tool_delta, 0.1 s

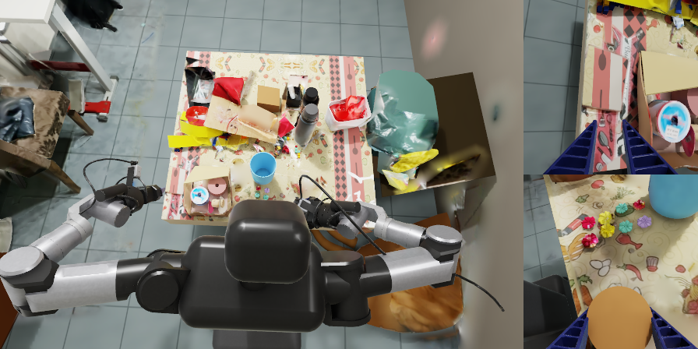R 147 1167 235, -64 72 26, 38 1 93, 59. L -375 1095 303, 26 82 50, 95 -31 2, 29. Camera 1206, 1 95 31, 100 -1 0

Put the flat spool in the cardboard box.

R537494484500500499488 L500500500500500500499
